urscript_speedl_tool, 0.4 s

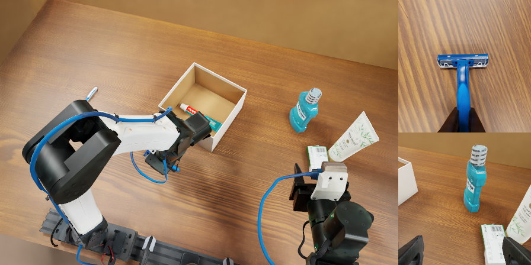R 261 643 212, 10 34 94, 99 -9 -7, 66. L -103 805 299, -29 94 18, 55 0 83, 10. Camera 823, 0 90 43, 100 -1 0

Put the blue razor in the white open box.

speedl(in_tool([-0.029, 0.048, 0.081, -0.21, -1.19, -0.21]), a=5) # right
rq_move(82) # right
speedl(in_tool([0.024, 0.038, -0.078, -0.14, -0.01, -0.06]), a=5) # left
rq_move(255) # left
